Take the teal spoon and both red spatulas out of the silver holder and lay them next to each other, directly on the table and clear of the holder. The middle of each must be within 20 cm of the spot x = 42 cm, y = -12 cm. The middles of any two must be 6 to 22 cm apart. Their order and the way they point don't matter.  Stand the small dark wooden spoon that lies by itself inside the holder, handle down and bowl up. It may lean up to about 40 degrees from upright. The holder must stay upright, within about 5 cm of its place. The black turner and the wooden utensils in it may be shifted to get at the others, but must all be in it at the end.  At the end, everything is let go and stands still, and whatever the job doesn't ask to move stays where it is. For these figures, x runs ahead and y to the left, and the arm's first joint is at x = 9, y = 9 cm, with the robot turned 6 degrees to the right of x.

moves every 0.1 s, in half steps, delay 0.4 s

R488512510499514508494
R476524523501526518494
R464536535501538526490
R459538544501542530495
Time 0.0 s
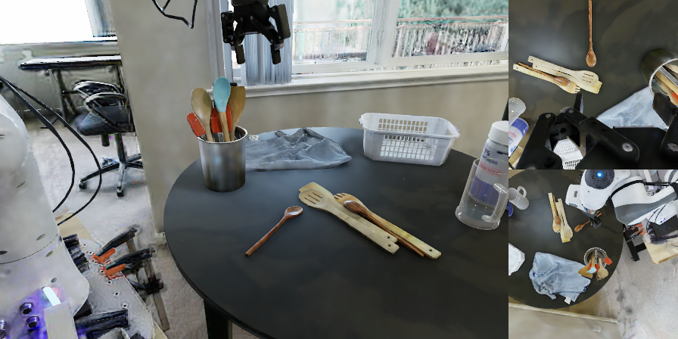C527 R502529425513599503420509560087e398453350

R460536548500544533490
R462534549500546533494
R462532549500546533490
R462530549500546533495
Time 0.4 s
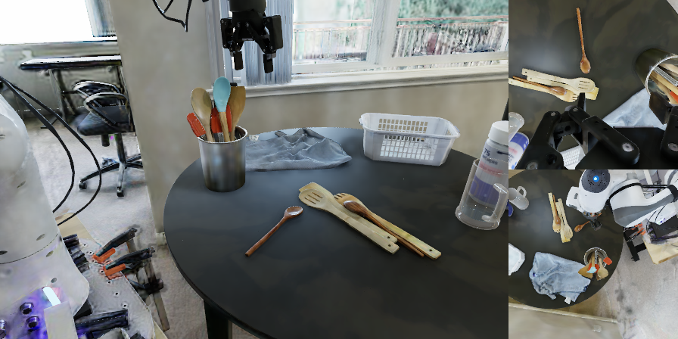C527 R498534426506600502427503569078e400453352

R462530549500546533485
R460530550500546533489
R460530550500546533490
R460530550500546533500
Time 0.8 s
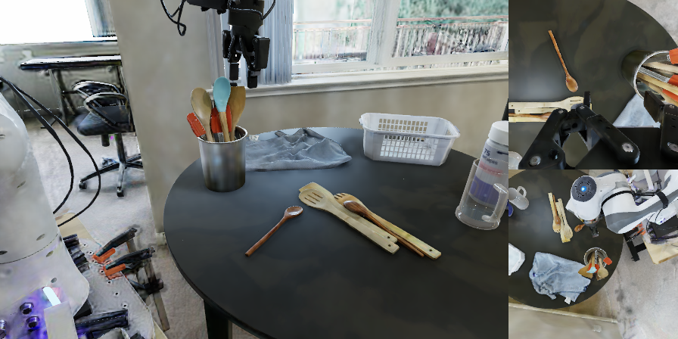C527 R492540432491600503445493583067e405453356

R460528550500546533500
R460528548500546535500
R458528548498546535500
R458530548498546535500
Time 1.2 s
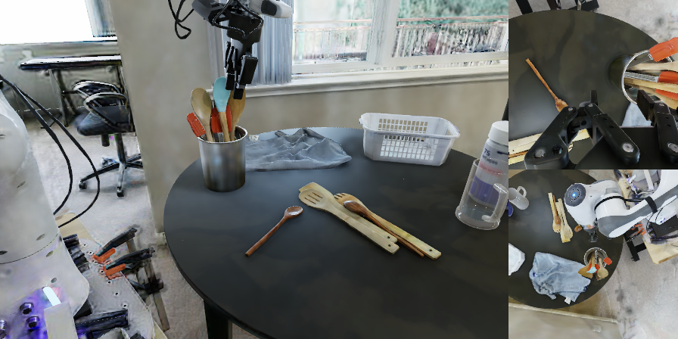C527 R485547438477597507466485593054e409453361

R457532546498548533500
R455532544500548533500
R455534543500548533500
R455536544500548533500
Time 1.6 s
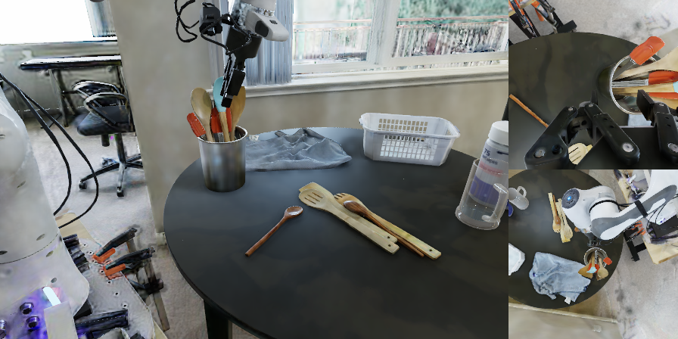C527 R479552444464592514490481598053e413454364

R461536541499546529500
R466532538500540524500
R471526533500534520500
R480516526500526514500
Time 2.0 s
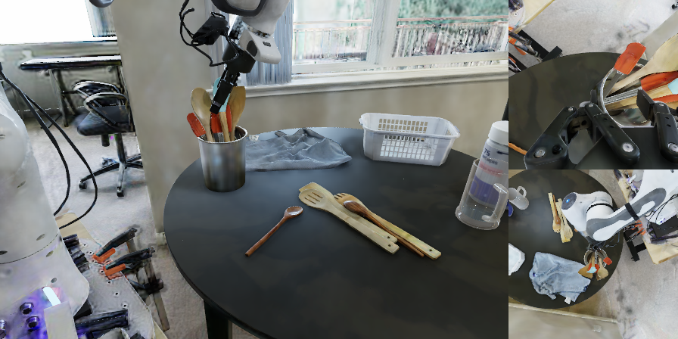C527 R473557450453585523516483597053e416455367

R482512524500522510500
R483510521500520510500
R483510521500520510500
R483512521500520510500
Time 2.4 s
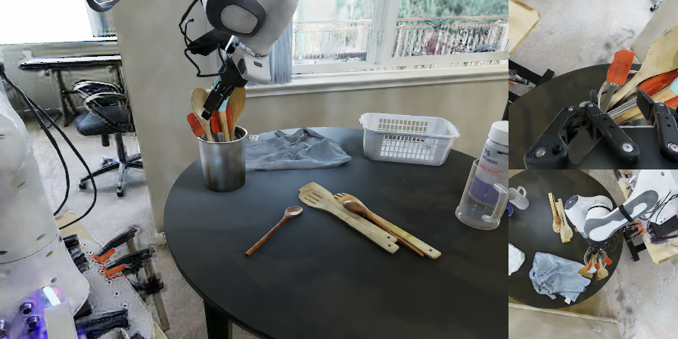C527 R468562455447579532534486593053e418455369

R483512521500520510500
R483512521499518508500
R485510519499516508500
R489506516499512504500
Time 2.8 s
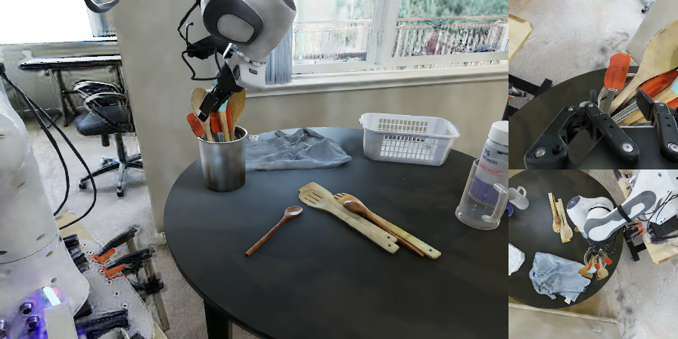C527 R467564457446576536542488590053e418456369

R494502513498510502500
R496500513498508502500
R496498513500506502500
R496498511500506502500
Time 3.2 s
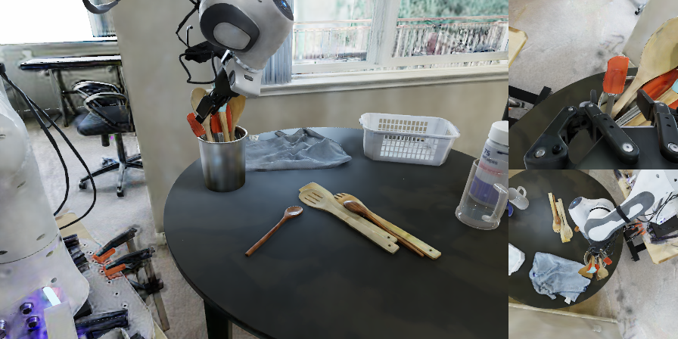C527 R465566458445574539548490587053e419456369

R495500509
R497500505
hold
hold
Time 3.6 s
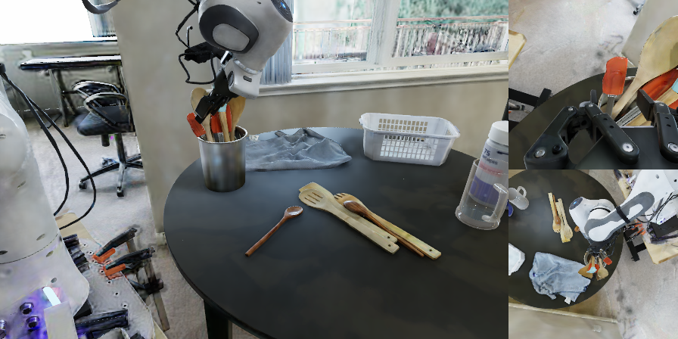C527 R465566459445574540550490586053e419456369

hold
hold
R489512508500502500500
R480522514500506500500
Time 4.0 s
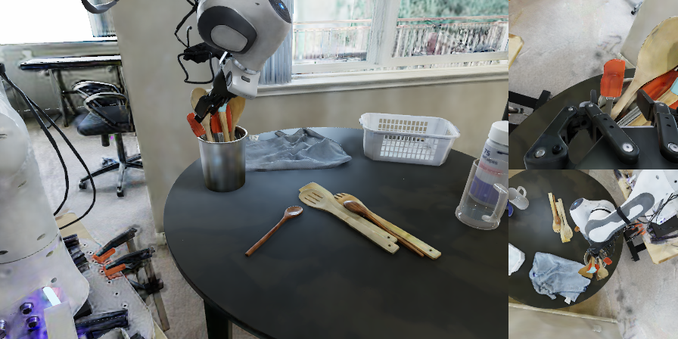C527 R464566460446574540551491585053e418456370

R473530517
R474528515
R478524512
R486520511
R490518510
R490518512
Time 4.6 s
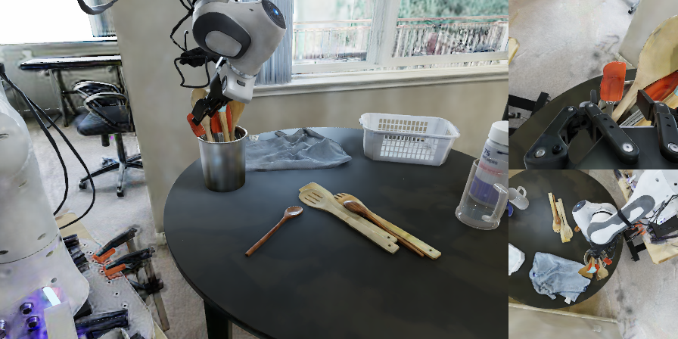C527 R462569462447573542553491584053e418456370

R490518512
R490518512
R492518510
R495514507
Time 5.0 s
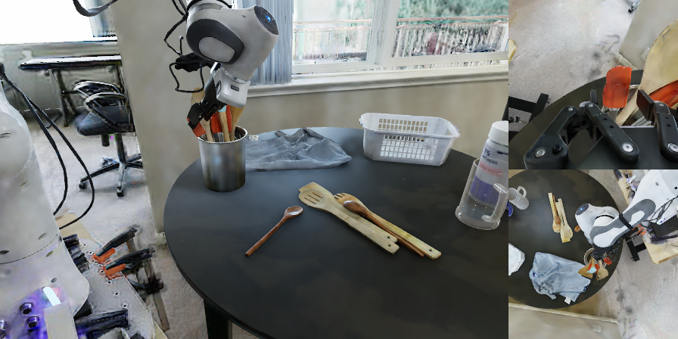C527 R459571463447574542554491584053e418456371

R499510506
R501506504
R501504504
R501502504
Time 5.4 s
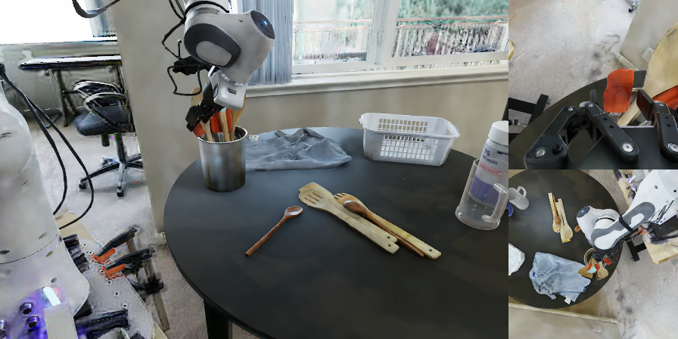C527 R457574464447574542554492583053e418456372

R501502504
R501502504
R503502504
R503502504
R503500504
R503500504
R503498504
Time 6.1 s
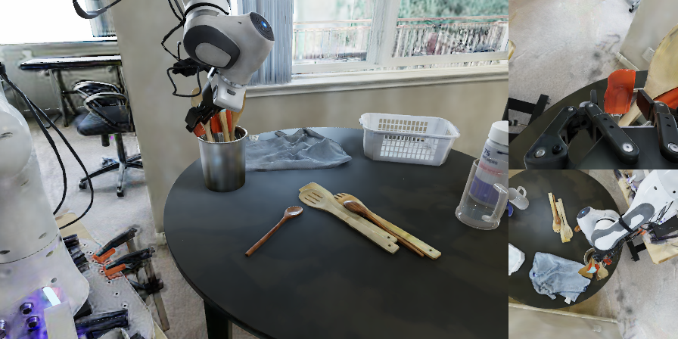C527 R457574465447574542554491584053e418456372

R502498502
hold
hold
hold
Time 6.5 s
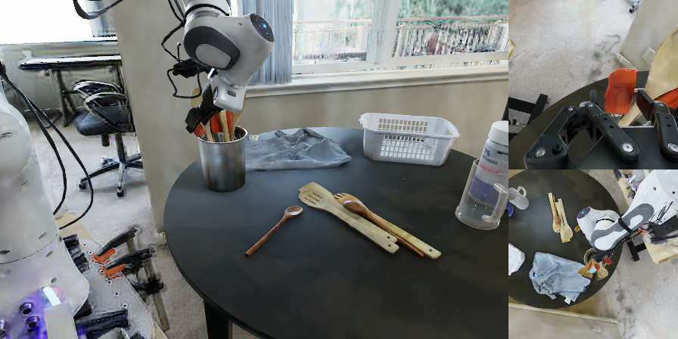C527 R457575465447574542554491584053e419456372

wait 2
R500500500500502500460
R500500500500502500460
R500500500500502500460
R500500498500502500460
R500500498500502500464
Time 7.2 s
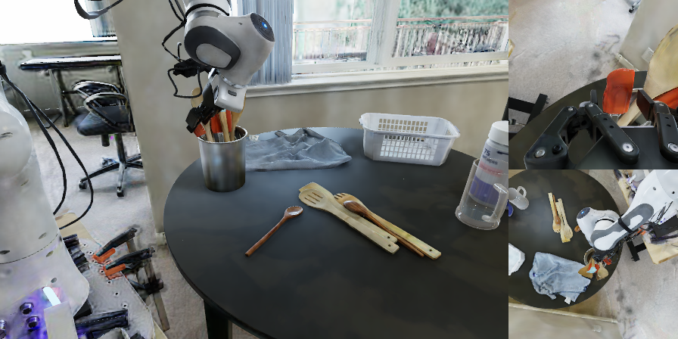C527 R457575465447574542553491584052e419456372

R500500498500502500464
R500500498500500500464
hold
hold
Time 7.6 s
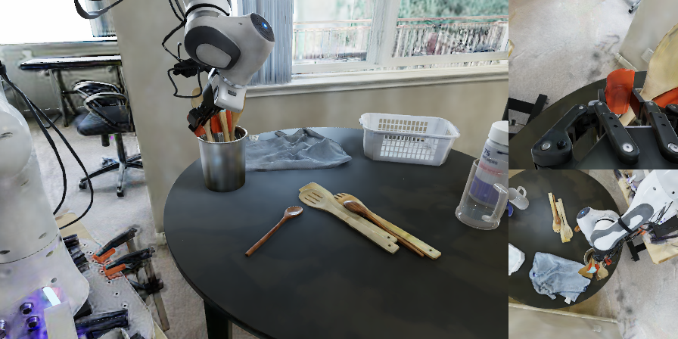C527 R457574465447573542554491584035e419456372

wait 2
R496458499
R492418501
R488378502
R486350498
R484340493
R483342487494498499490
R483350485494498499490
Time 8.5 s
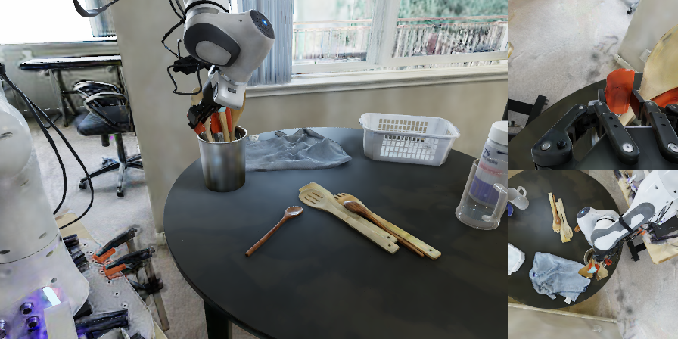C527 R457571466447573543554490583035e417456371

R485356482492498499490
R491400481492498499490
R497444480492498499490
R500480480492498499490
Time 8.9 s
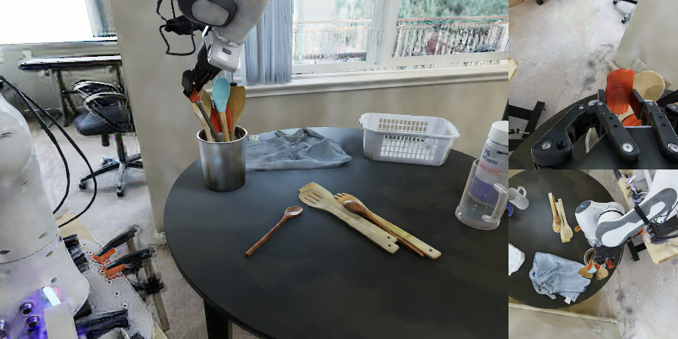C527 R455548469447572545555488583035e410454363

R500498480490498502490
R501500482490498502490
R501500482490498502490
R504498487494498499490
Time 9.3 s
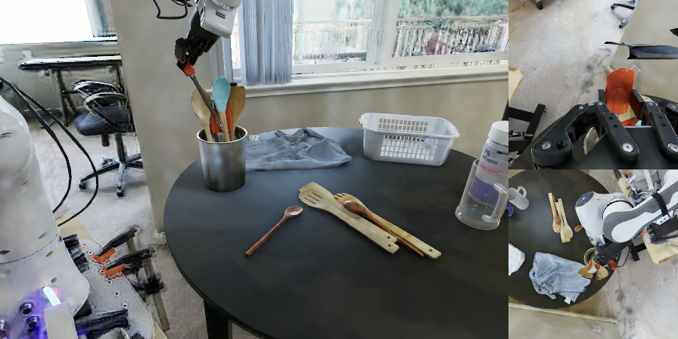C527 R454533469448572546555487583035e405453358

R503494493
R504494497
R502496500
hold
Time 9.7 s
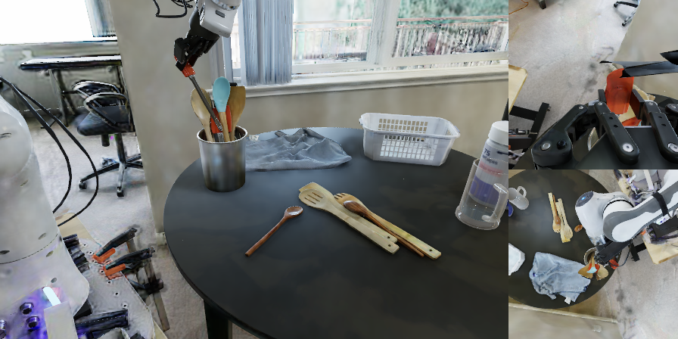C527 R453534467447573544554489583035e405453358

hold
hold
hold
R518518485493504493490
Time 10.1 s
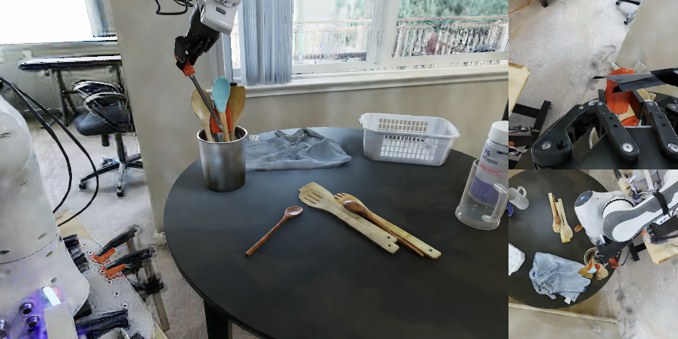C527 R454533466447574542554490584035e405453358

R537536467485508486490
R553550456480510481490
R560560451480512477490
R560566451480514477490
R560570451479514475490
R558570449479514475490
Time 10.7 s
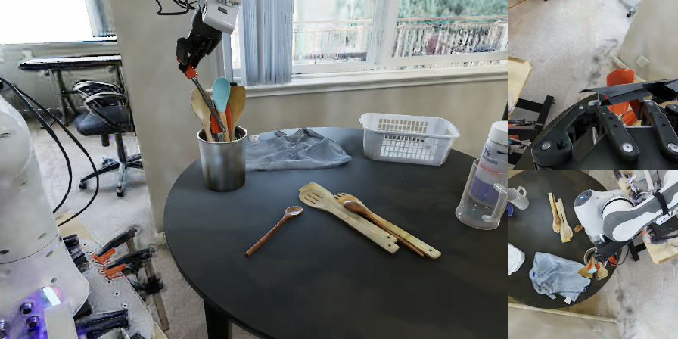C527 R457535463450577539554493584035e405453358

R558570449479514475490
R556568449479512475490
R554570450481512475490
R554570450482510477490
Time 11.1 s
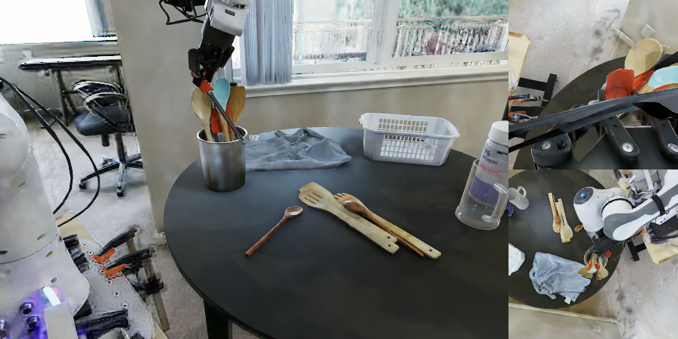C527 R467543455461587532559496581035e405453358

R554570450482510477490
R554570450484510478490
R552570450484510478490
R552570448484508478490
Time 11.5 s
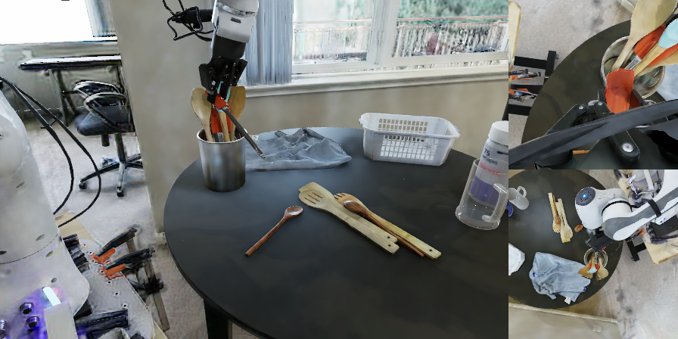C527 R476552447473594523563499578035e405453359

R550570449486508480490
R550570449487506482490
R550570449487506482490
R550570449489506482490
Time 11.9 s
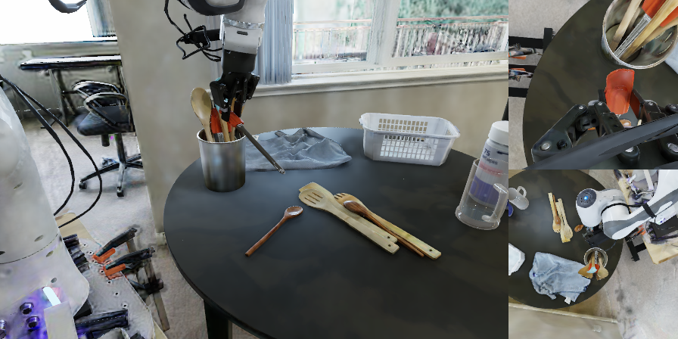C527 R485562438484598515567500574035e407453360

R550570449489506484490
R548570449489506484490
R548570449489506484490
R548570449489504484490
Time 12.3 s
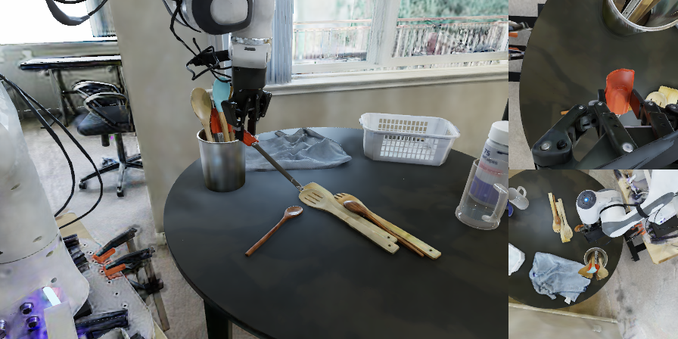C527 R494571430493599507570500572035e411454362

R547570447489504486490
R547570447491504485490
R549570447491504485490
R548570449491504485490
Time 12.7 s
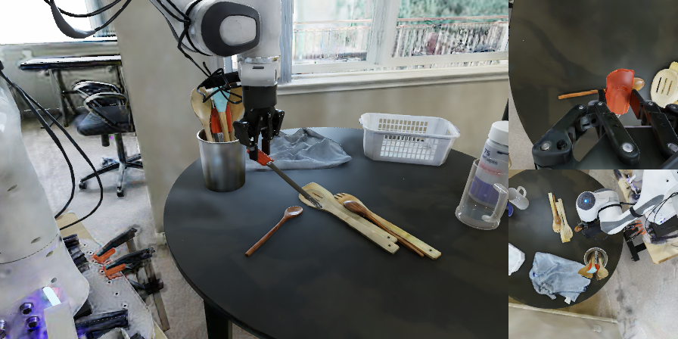C527 R502580421500600500572500569035e416455365

R548570449489504486490
R546570451491504485490
R549570453491504485490
R549572455491504485490
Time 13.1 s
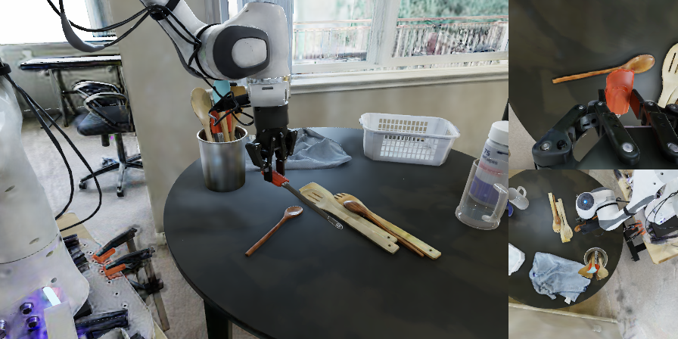C527 R511589412507599493575500567035e423456368

R550572459492504487490
R549570465492502487490
R537554481494500491490
R524554496497500492490
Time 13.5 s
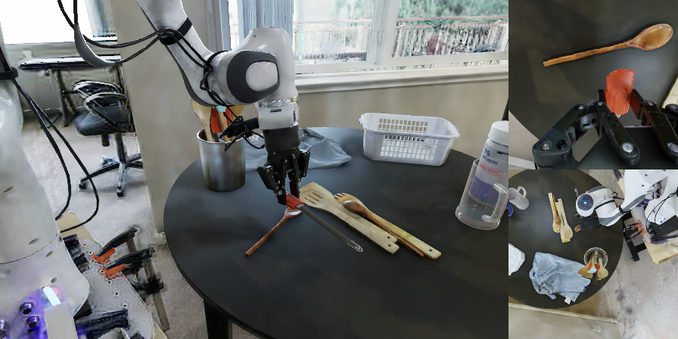C527 R518599403513598485577499564035e430459370

R512550510
R507548515
R503544516501498496490
R502538514
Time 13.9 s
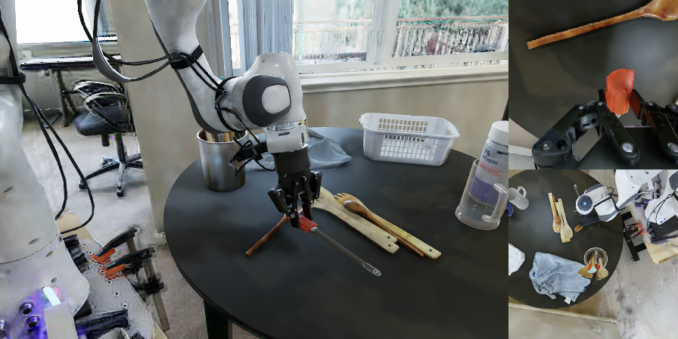C527 R524608395518596479579499562035e438463373

R502532514
R500528514
R500526514501496496490
R500526514
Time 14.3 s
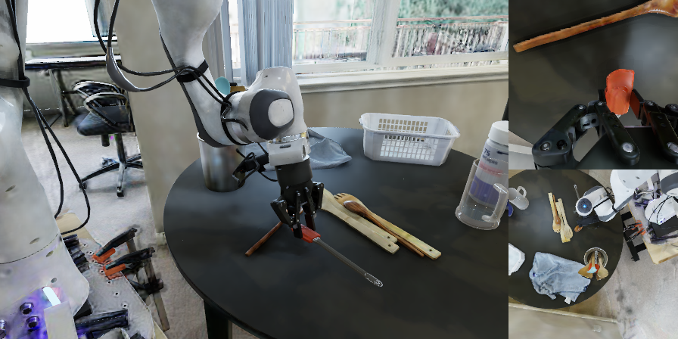C527 R526614394519596477579499561035e443466376

R498524514
R499520516
R498514514
R498508514
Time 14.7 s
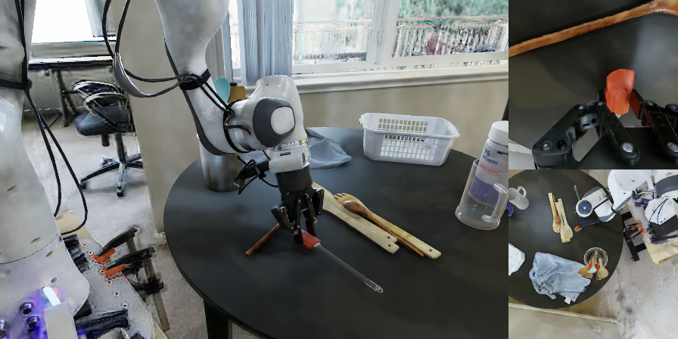C527 R526617394520595476580498561035e445469378

R497506515
R497504515
R495504515
R494504513
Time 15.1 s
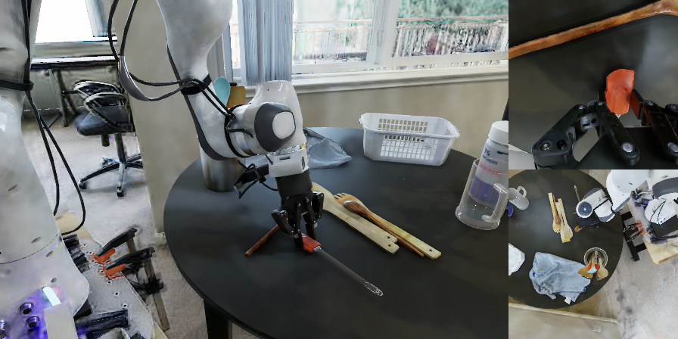C527 R527619394520595476580499561035e446470379

R493504507
R494502501
R494502499
R495500497
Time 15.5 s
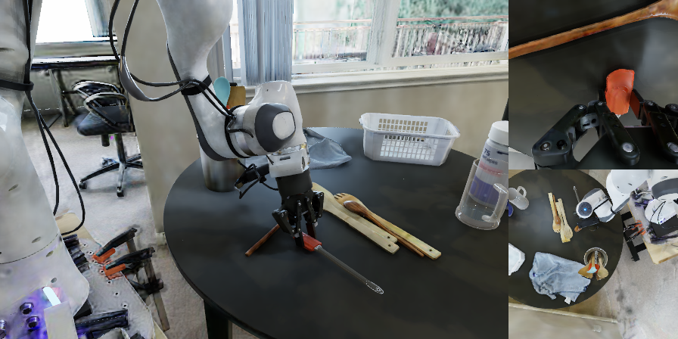C527 R527620395521595477579497562035e446470380

R495498497
R496498499
hold
hold
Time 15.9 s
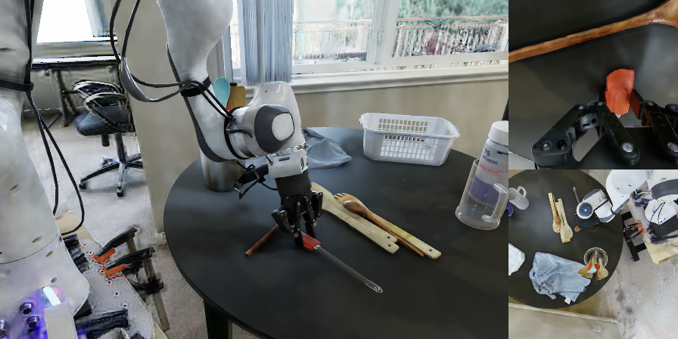C527 R527620396522595478578497562035e446470380

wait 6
R500496500500500500519
R498496500500500500519
R498498500500500500519
R498498500500500500513
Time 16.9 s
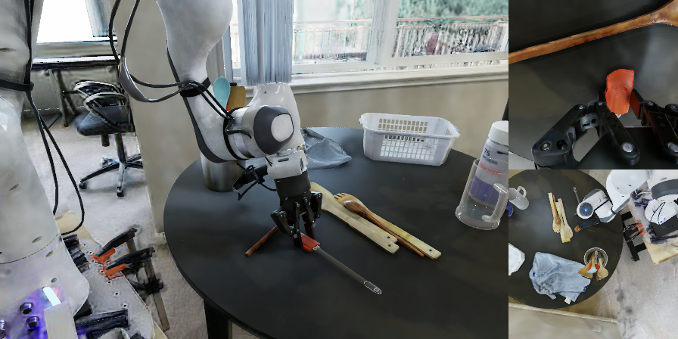C527 R526621395521595478578497562035e446470380

R498500498500500500505
hold
hold
hold
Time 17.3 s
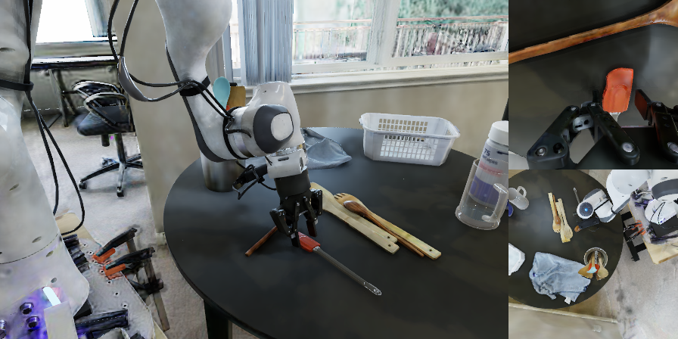C527 R526620396522595478578497562052e446470380

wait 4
R495460509507502507500
R487418519517502513500
R468396546524504522495
R446388564527502528495
R427396584530502529492
R417410596532500531500
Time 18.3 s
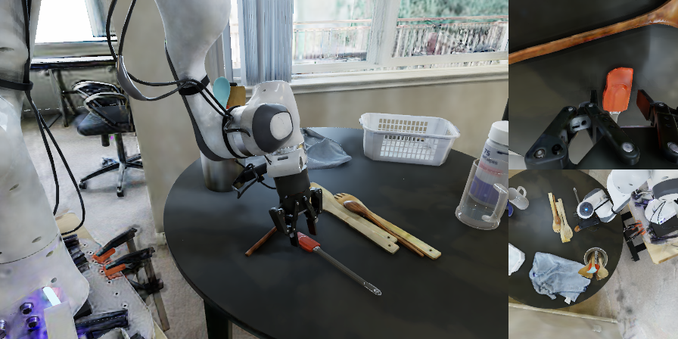C527 R526618396521596479579496561053e445469379

R416422602532500533485
R418428602534500533488
R429436594532500529490
R442440587529498527500
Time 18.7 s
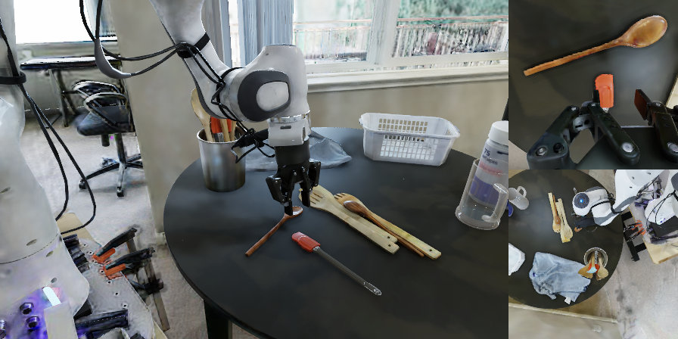C527 R521603407510599492581496558047e436462372

R451446582527498526500
R456448583527500524500
R456450587527500524500
R456450587527500524500
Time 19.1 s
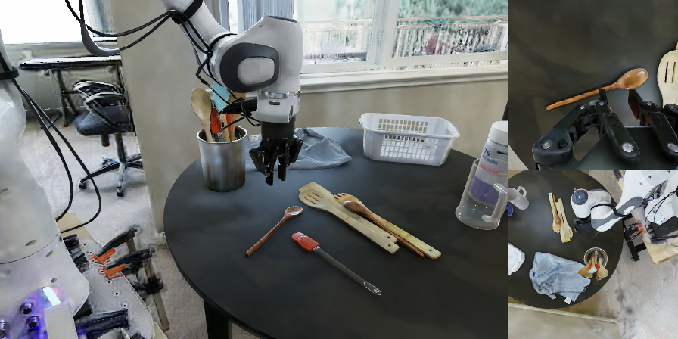C527 R509593421497600507583499556033e428458370

R455450591529498523500
R456450595529498523500
R456450595529498523500
R456450597529500523500
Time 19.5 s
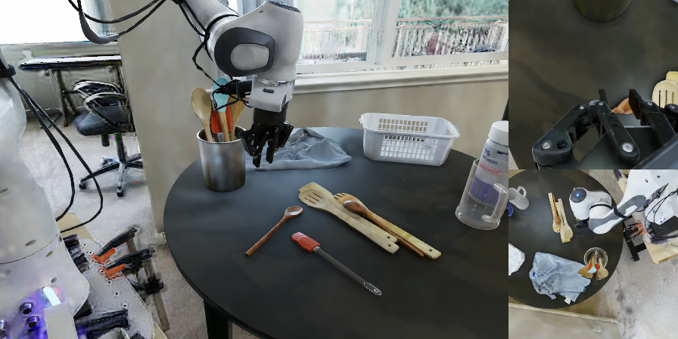C527 R502586431487598518584501555034e424457369

R455450599530500523500
R455450599530500521500
R455450599530498521500
R455448599530498521500
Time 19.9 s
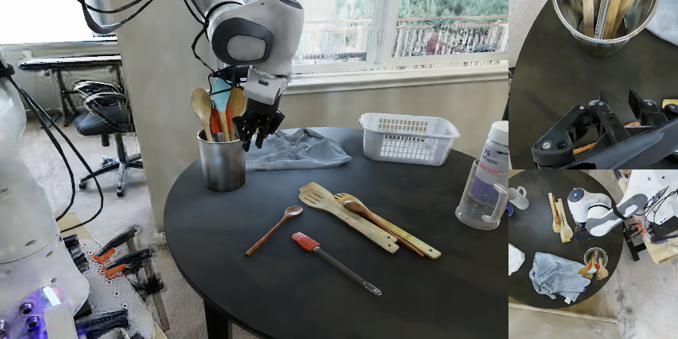C527 R495580442478593528584504554034e423457369

R458450597528500521500
R469460579523498516500
R474464570521498515500
R479468565521498515500
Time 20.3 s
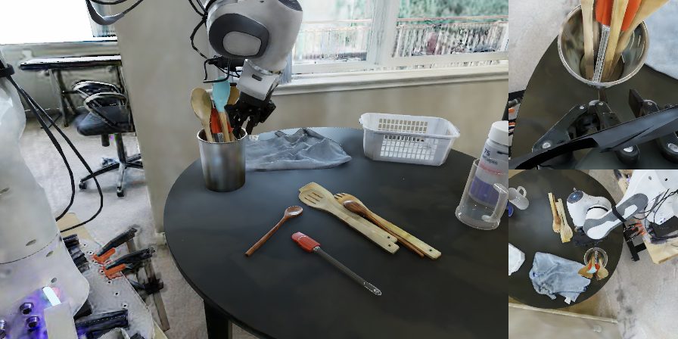C527 R488575453470587538585506553034e422457370

R481470562521498515500
R484472560521498513500
R487476555518498511500
R489480553516498509500
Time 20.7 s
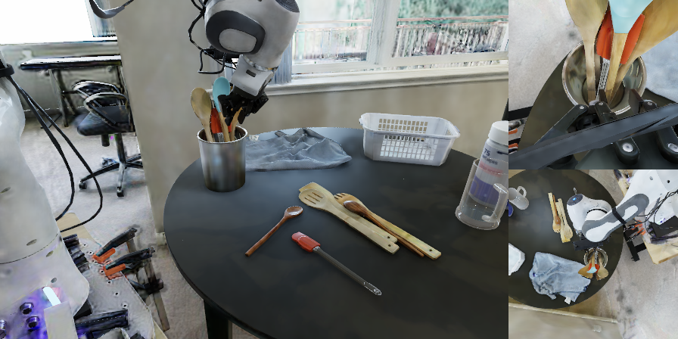C527 R483570462465582545585507553034e422457371

R491480550516498509500
R493480550516498509500
R492482548516498509500
R494482548516498509500
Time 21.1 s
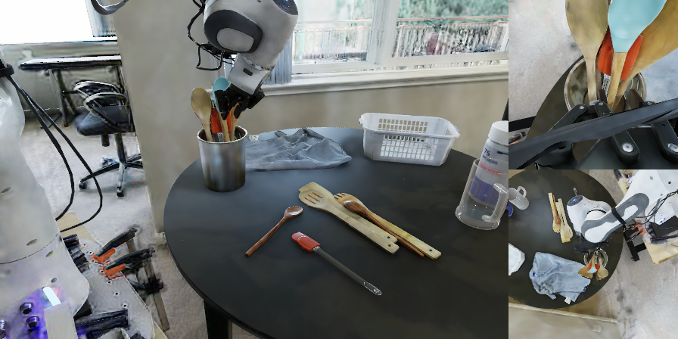C527 R480568466462579549585508552034e422457371

R497486541514498508500
R499488539512498508500
R500488536511498506500
R502488534511498506500
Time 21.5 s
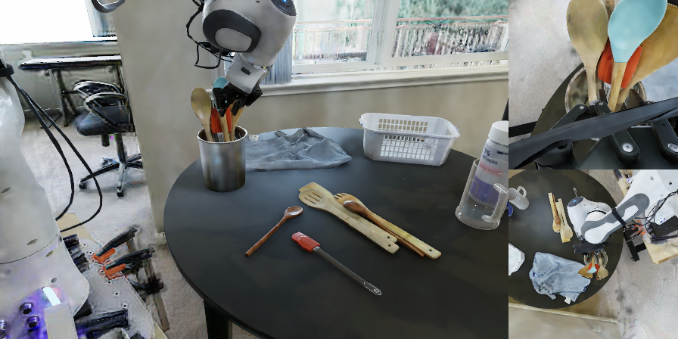C527 R479566468461577551585508552034e421457371

R502490534511498506500
R502490534511498506500
R503492528509498505500
R505496519507498503500
R504500510
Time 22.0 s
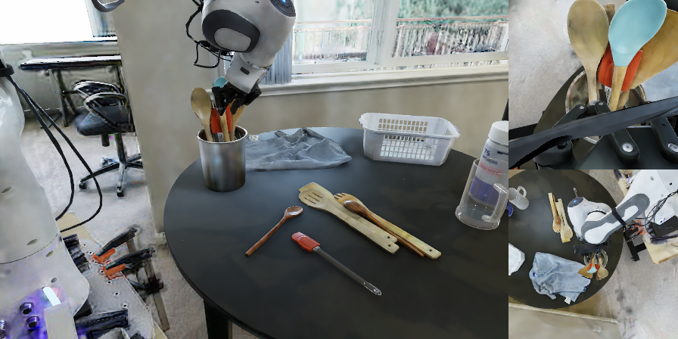C527 R478566469461576552585508552034e422457371

hold
hold
R501498496
R499496496
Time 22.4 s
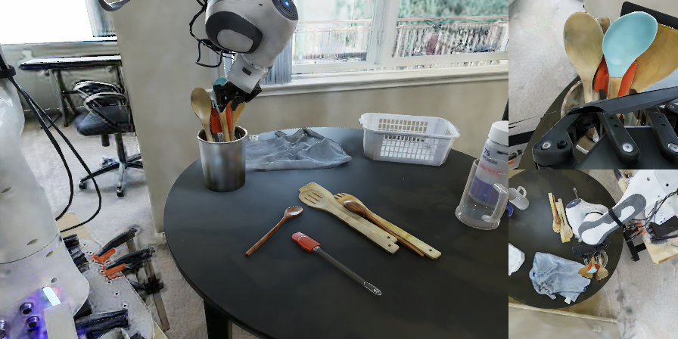C527 R478565473459573555584508553034e423458373

R499496496
R497498496
R497498496
R497498496
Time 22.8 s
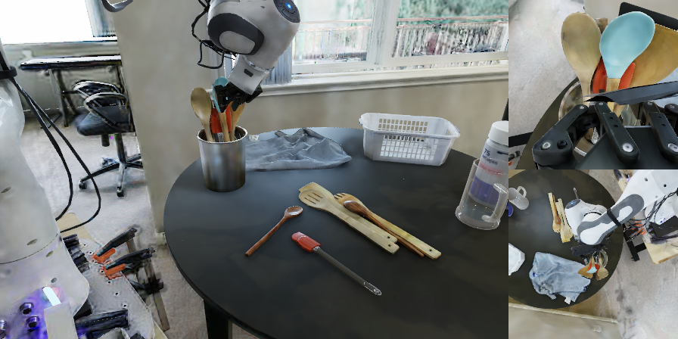C527 R479565474458572555584508553034e425458373

R497498496
R497498496
R491512506498510500500
R486526513498518502500
R483536517498524500500
R484536513496522501500
R486534511494516499500
R490528510494510499500
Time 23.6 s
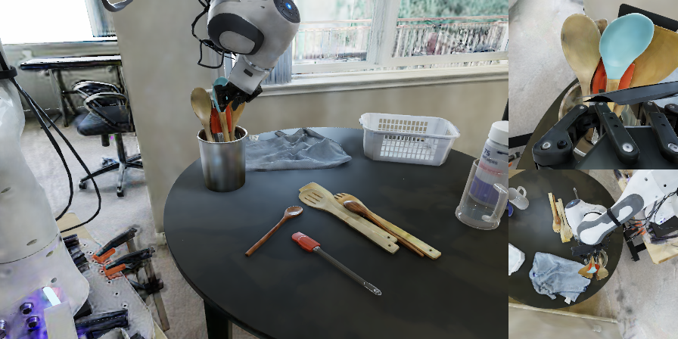C527 R478565474458572556585508553034e424458373

R492526512496508499500
R492526514496508499500
R495528515496508499500
R495532517496506499500
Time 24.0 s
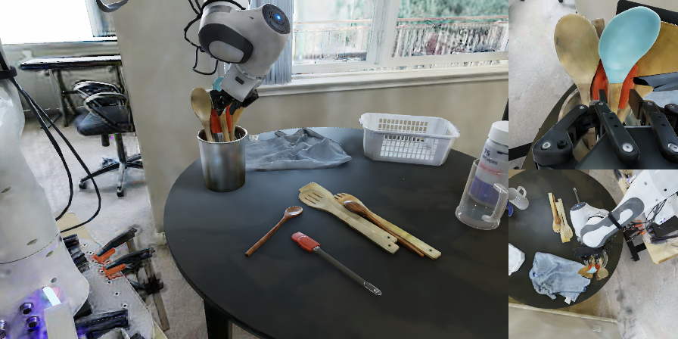C527 R476569477462571559588509547034e424458374

R495532515496506499500
R498528513496506499500
R500524510496504499500
R501520508496504499500
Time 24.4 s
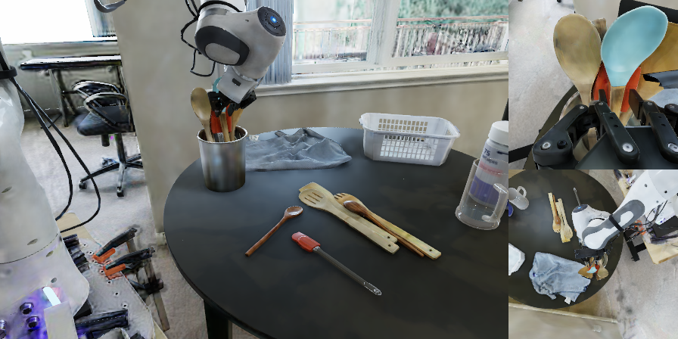C527 R475570478462571559589509546034e424458374

R503516508496504499500
R503516508496504499500
R503516508496504499500
R503514506
